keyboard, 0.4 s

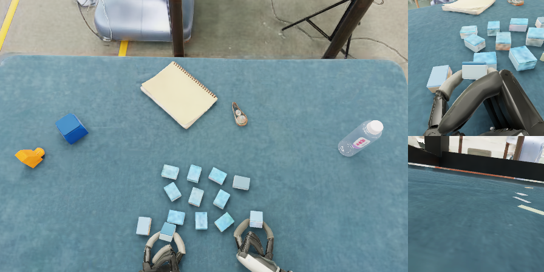R 162 839 92, 13 1 99, -98 13 13, 32, tips 19 99 119, 11 130 138, -7 84 84, -21 83 75, -38 86 70. L -78 834 60, 7 39 92, 98 13 -13, 33, tips 20 91 122, 39 123 141, 37 80 84, 47 79 68, 61 80 57. Camera 872, 2 92 38, 100 -2 0

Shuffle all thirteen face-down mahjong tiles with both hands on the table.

R> f1 z18 thumb 0 -2 3 index 0 5 1 L> d1 f1 s1 z18 thumb 1 -2 3 index 0 4 1
